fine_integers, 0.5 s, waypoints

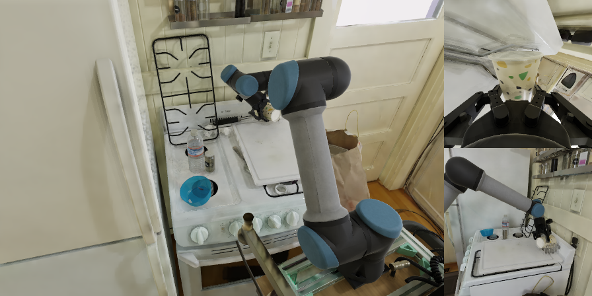R 675 -95 122, -23 -67 -71, 20 -74 64, 67. Camera -275 581 831, 71 -32 -62, -41 -91 0
67524,-9497,12191,23867,1384,-3700,6705

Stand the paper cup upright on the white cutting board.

66181,-8501,17337,23871,1417,-3704,6700
